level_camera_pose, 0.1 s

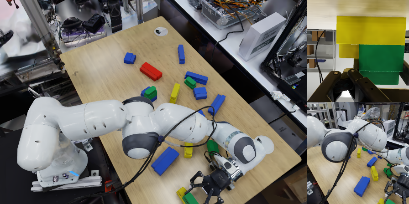R 150 905 113, -80 24 -55, 56 1 -83, 64. Camera 978, 0 85 53, 100 0 0
R537726278420524445556501417064

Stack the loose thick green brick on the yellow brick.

R537727278419525446556501417084
